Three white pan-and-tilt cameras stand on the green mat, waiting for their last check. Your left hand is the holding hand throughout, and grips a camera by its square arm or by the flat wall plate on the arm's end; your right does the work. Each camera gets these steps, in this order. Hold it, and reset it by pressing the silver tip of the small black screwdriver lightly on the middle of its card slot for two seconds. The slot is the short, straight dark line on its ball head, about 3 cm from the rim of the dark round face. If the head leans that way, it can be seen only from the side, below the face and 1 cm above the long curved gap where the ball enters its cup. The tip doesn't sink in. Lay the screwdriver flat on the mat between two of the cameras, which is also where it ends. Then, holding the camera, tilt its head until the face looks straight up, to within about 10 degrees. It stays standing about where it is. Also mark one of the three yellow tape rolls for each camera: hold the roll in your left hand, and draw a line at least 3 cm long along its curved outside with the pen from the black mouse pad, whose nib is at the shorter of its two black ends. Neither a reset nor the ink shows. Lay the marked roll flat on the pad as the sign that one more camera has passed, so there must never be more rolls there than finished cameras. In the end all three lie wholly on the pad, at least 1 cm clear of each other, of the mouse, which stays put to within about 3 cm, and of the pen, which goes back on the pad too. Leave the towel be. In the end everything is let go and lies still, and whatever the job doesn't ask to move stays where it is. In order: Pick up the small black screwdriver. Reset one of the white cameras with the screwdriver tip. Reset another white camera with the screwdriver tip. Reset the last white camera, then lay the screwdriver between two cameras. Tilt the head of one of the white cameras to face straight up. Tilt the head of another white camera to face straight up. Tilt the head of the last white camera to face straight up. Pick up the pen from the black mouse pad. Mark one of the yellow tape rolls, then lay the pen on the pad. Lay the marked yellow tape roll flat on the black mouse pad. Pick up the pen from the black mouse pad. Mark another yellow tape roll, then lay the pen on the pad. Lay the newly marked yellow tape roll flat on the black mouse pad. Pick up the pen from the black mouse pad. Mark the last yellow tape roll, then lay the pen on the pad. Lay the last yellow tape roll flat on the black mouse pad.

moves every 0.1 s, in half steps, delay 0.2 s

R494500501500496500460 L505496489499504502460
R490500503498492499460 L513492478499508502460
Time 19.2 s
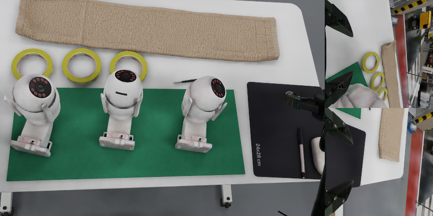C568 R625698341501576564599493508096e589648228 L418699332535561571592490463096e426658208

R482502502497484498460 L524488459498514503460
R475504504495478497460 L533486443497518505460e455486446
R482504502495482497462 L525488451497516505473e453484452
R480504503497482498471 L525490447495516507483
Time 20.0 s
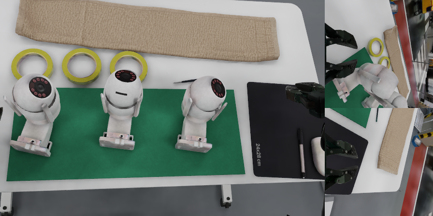C568 R617698343488579560594490532023e595645227 L428693314546565560583493444035e417654195

R474500506497478498500 L532486444497518505500
R472502505495474497500 L541482436495522507500
R484500506497484498500 L527490458497514505500
R484500506498484496500 L535492468498514503500
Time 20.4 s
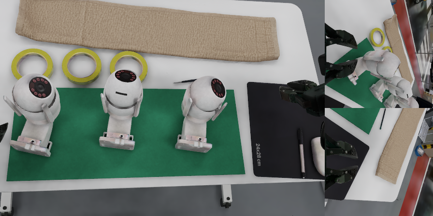C568 R612699343481581556588490546022e598643228 L434690304550568553576494435035e412651188

R471502506496476495500 L553492464497520505500
R471502506495474497500 L558490463498522506500
R473500508495476497500 L565494475498520506500
R471500506496476495500 L572498485497520505500
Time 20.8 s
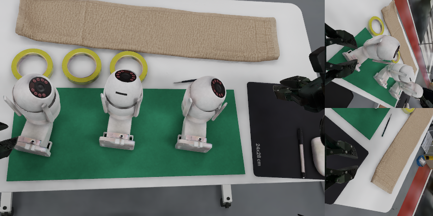C568 R607699344474582551580489558022e601640231 L442688297554571546568496427035e409649187

R468500507496474495500 L580496491499522504500
R482502505498484496500 L550496496500514503500
R481500506498486496500 L550498496499512502500
R469502505498480496500 L562500499499516504500
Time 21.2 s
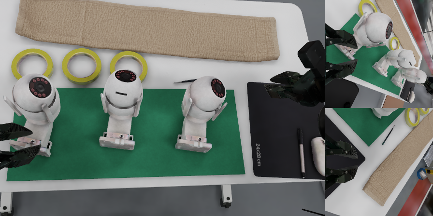C568 R601699345469584544570489570022e602637235 L455688294557573538558497419035e406648191

R463500508498476496500 L579496499499520504500
R478500504498484496500 L553496501499514504500
R477500505498484496500 L554496499500514503500
R467502506496478495500 L566500497499516504500
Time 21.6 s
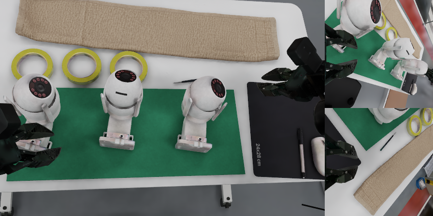C568 R595700346465585539560489579022e602635238 L466688294558575531550497414035e405649198

R460500508496476495500 L577500495499520504500
R474498506500484497500 L552498500499514504500
R474500506500484497500 L550498499499514504500
R465504505496480495500 L564500499499516504500
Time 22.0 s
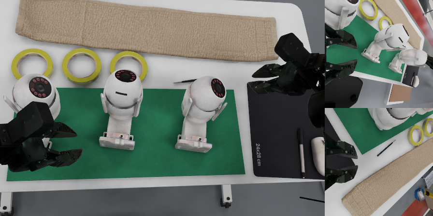C568 R589700347463587532548488587022e601634242 L478688294559577525541498409035e406650208

R457500509497476493500 L578498497498520503500
R470498508500484497500 L556498498498514503500
R472500505500484497500 L552498500499514504500
R465504505498478496500 L566500497499518504500
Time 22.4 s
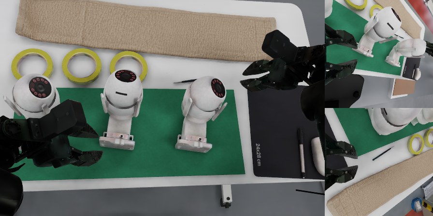C568 R582700348461589526535489593022e600633247 L490688293559579518531498405035e409650219

R455502508496474495500 L578498497499520504500
R473500508498484496500 L551498497500512503500
R473500508498484496500 L552498500500514503500
R468504504497480493500 L562502499498516506500
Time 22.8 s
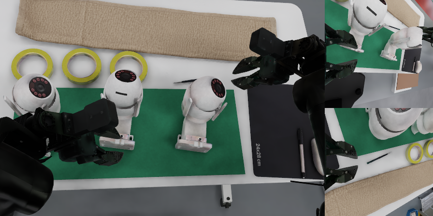C568 R575700349460590518521490597022e597631252 L502688293558581511521498402035e415650230

R458502507499476494500 L577498498498520506500
R474502506500484497500 L553498498499514504500e540498533
R474504506499484494500 L550502506499514504500e542496534
R469506505499478492500 L559506507499518504500
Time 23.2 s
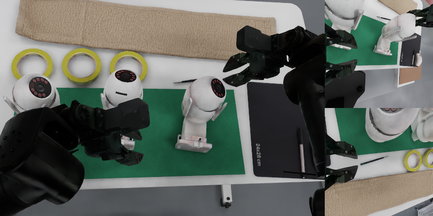C568 R569701350461591512508490599022e593629257 L514688292556583504510498401035e423648239

R461504507497476493500 L562502509501520506500
R477502505498486496500 L540502506499512504500
R481500506498488496500 L531504512499510504500
R483502503499488494500 L527508517499512504500
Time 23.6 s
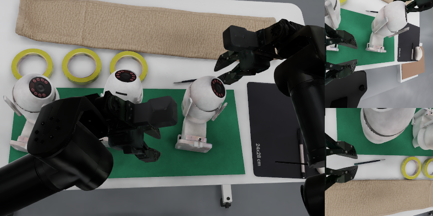C568 R563702351464593505493492599022e589627262 L525689294553585497499497400035e431646247

R480502503501488496500 L524506517502512504500
R484502501500490497500 L518506515502510504500
R489502502498492496500 L516504512500508503500e509480526
R492500504500494497500 L510502507e501482523
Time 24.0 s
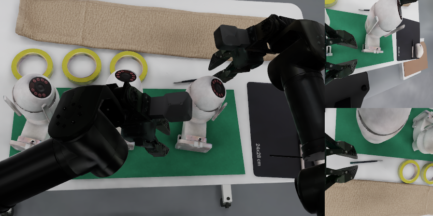C568 R560703351466594503486492599022e587626265 L529691297551586494492498400035e435644251

R493500503 L505502511502504501500
R494502501498496499500 L502506511500504503500
R492502501500494497500 L505504513500504503500
R490500503501494498500 L508502513500506503500
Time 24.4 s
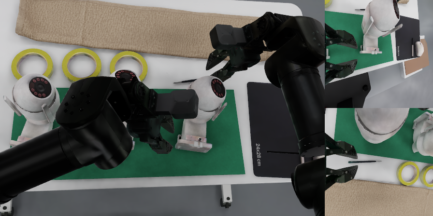C568 R559703351467594501483493598022e585625266 L530691299550586493489498401035e436641255

R494500501 L504502508
hold
Le494492508
Le494492508
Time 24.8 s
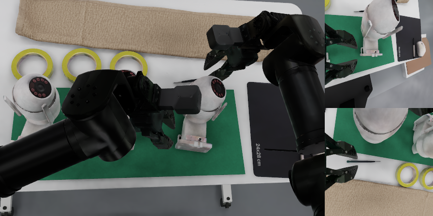C568 R558703352468595500480493598022e584625267 L531692301549587492487498401035e437640257

L498500503
hold
hold
hold
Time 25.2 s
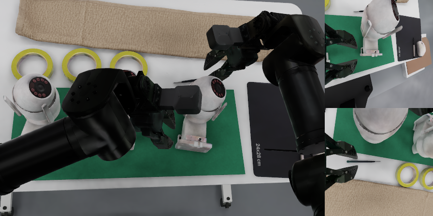C568 R558703352468595500480493598022e584625267 L531692301548587492487498401035e437639257

hold
hold
hold
L500504500
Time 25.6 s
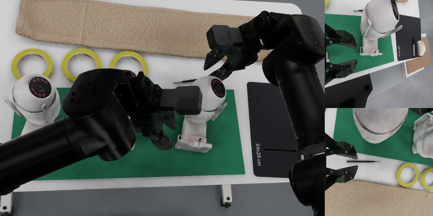C568 R558703352468595500480493598022e584625267 L531692300549587491487498401035e437639257

L503506500
L507512497500498500500
L510514497
L509512494
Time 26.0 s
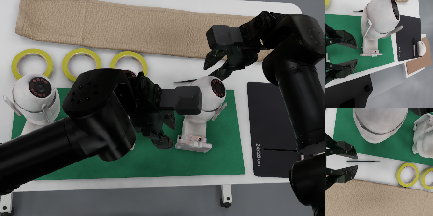C568 R558703352468595500480493598022e584625267 L532693301549587492487498401035e437639257

R498502499 L508512496500498500500
R496506499 L510514497e499496504
R497508498 L508514496e498494506
R495512497 L503510500
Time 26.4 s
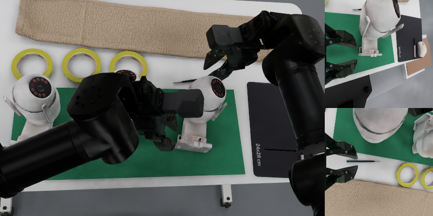C568 R557703352468595501480492598022e584625267 L534695300549587493489498401035e438640257

R496514495 L504512501500498500500
R495516494 L507512497
R495518494 L508512496
R493518495 L508510499e501494506
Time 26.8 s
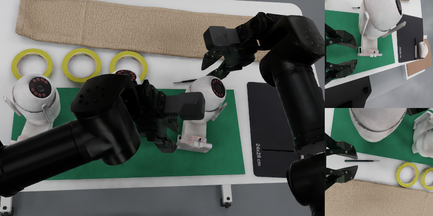C568 R556705352468595501480492598022e583625267 L534697300549587493489498401035e438639257

R495518494 L508510499e501492508
R496518495 L504510501
R499518494 L506512499
R501516496 L507510497
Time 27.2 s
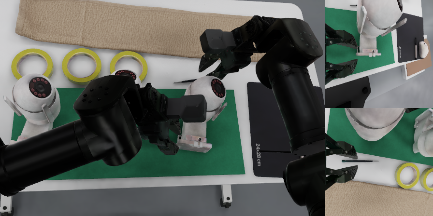C568 R555708352468595501480492598022e582626268 L536699300549587493490498401035e439639257

R502514497 L508510496
R501514498 L507510497
R500512500 L505506496e499492509
R501510498 Le495488511
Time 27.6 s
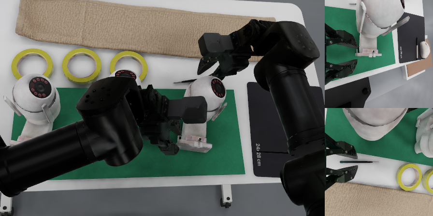C568 R555711351468595501480493598022e580626268 L537701300549587493489498401035e439639258

R501508498 L498500503
R503508500
R500508500
R500508500
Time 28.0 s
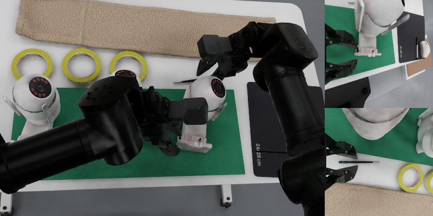C568 R555712351468595501480493598022e579626269 L537702299549587493489498401035e439638258

R500500500
R500500500
hold
hold
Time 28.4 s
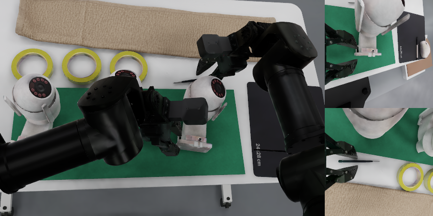C568 R554712352468595501480493598022e579625269 L537702299549587493489498401035e439638258

R501502498500500500478 L500500500500500500465
R501502498500500500478 L500500500500500500465
R501502498500500500485 L500500500500500500475
R503502500500500500494 L500500500500500500491
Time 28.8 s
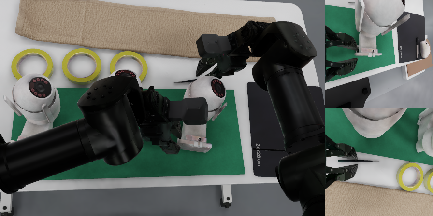C568 R554712352468595501480493598007e578625269 L537702299549587493489498401010e439638259

R503502500500500500494 L500500500500500500490
R501502498500500500494 L500500500500500500490
hold
hold
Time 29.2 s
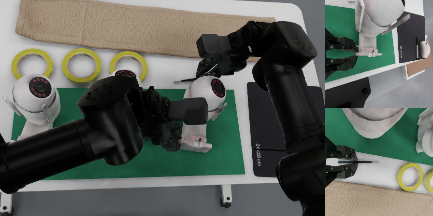C568 R554712352468595501480492598007e579625269 L537702299549587493489498401010e439638259

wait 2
R501488498
R501476498
R510454500
R518440498499500504494
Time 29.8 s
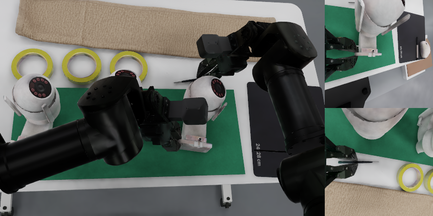C568 R555711351468595500480493598007e581626268 L537702299549587493489498401010e439638259

R547434492500504507494
R568434487499504509494
R575448480499504509494
R566458483499504509494
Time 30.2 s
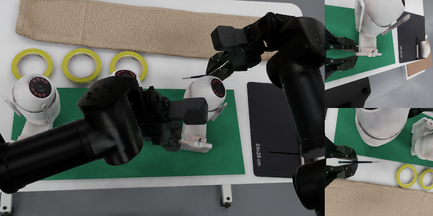C568 R563699348464593499482494598007e588625265 L537702299549587493489498401010e439638259

R563464481497502508494
R542474488
R540472484501502506494
R541466473500502510494
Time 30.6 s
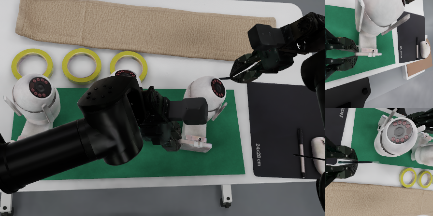C568 R575693344460592498484495599007e596623261 L537702299549587493489498401010e439638259

R552466468500504510494e549480469
R530478482501502506494e535480481
R519484477500498503494
R504480473501498506494
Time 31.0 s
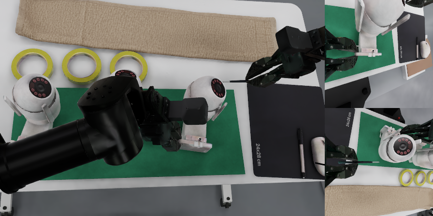C568 R584688339455589499487495599007e603621256 L537702299549587493489498401010e439638259

R511480471501500506494
R509482477
R505486482500500503494
R499488487e520484485
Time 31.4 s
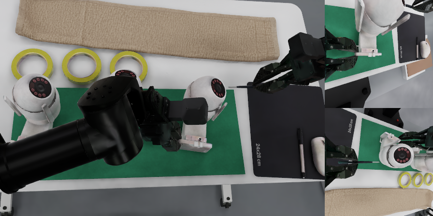C568 R585685334452588499487494599007e608619251 L537702299549587493489498401010e439638259

R495490489502498504494e520482485
R496492488
R494490488
R493492485500500503494
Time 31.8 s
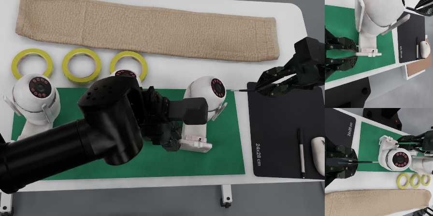C568 R585684332450587499487493599007e611618247 L537702299549587493489498401010e439638259

R494492491
R497494498
R496494502
R498494503
